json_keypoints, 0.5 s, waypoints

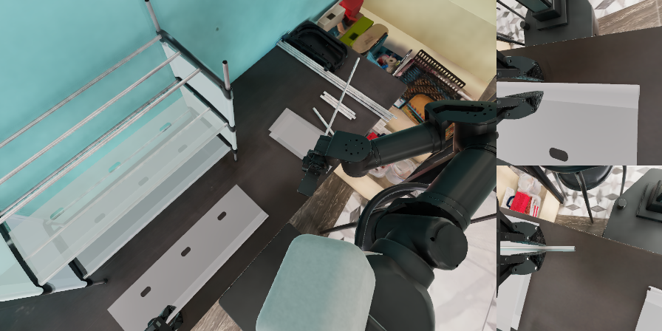R 248 -370 74, 0 -12 -99, 95 31 -3, 9. L 262 311 16, 12 -26 -96, 99 0 13, 16. Camera 206 16 996, 24 -25 -94, -72 -69 0
{"right": {"points": [247.6, -355.8, 193.4, 234.1, -374.6, 74.7, 262.1, -365.5, 73.7]}, "left": {"points": [247.3, 342.6, 131.0, 280.0, 311.1, 18.5, 244.4, 311.2, 13.9]}}

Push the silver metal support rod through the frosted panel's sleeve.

{"right": {"points": [248.0, -273.7, 176.1, 238.3, -287.0, 56.8, 258.2, -285.0, 56.7]}, "left": {"points": [248.9, 345.4, 130.7, 274.7, 314.0, 17.3, 254.9, 314.0, 14.6]}}
